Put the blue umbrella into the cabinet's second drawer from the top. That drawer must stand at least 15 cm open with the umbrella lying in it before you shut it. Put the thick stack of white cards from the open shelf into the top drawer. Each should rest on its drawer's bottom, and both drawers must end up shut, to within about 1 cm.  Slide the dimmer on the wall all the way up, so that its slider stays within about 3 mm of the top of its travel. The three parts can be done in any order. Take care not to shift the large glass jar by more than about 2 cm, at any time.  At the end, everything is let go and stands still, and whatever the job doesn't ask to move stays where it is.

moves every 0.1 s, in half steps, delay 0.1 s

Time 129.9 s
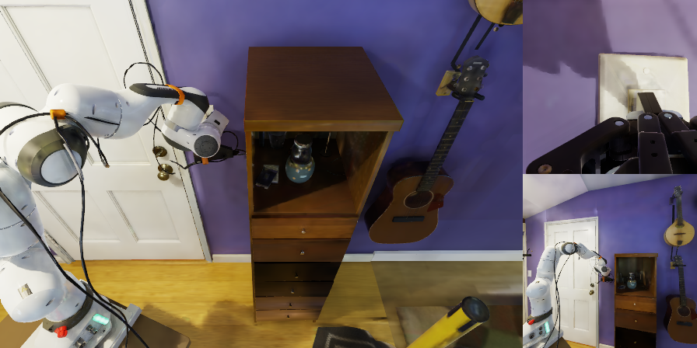C546 R445681495483545588402501480000e390593363

R484460501
R485462503504496503500
R487462506506496503500
R490464508506498501500
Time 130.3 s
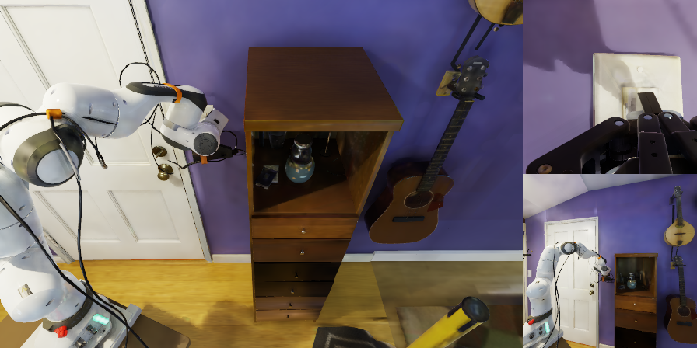C546 R444680494482546587402500479000e389592362

R494482511
R496510511
R500500500500500500500
R500500500
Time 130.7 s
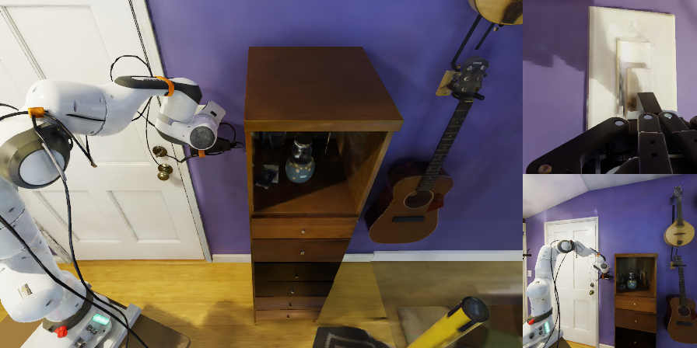C546 R443671494482544588402502479000e386589359

R500504500
R502512500
R509532473
R518550448
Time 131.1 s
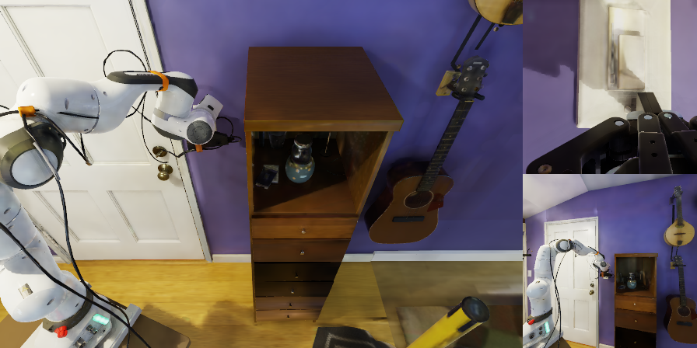C546 R440664495481541589402502478000e383588357

R523564421494502501540
R526570403494502501540
R526570401494502499540
R523568407496502497540
